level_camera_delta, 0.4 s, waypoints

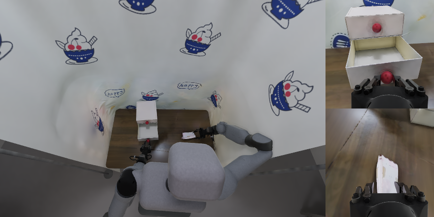R 311 1287 409, -56 83 5, -18 -18 97, 51. L -111 1240 340, 12 47 87, 99 0 -13, 29. Camera 1362, 1 88 47, 100 -2 0

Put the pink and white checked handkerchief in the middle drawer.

R476546497498501500501 L500500500500500500489
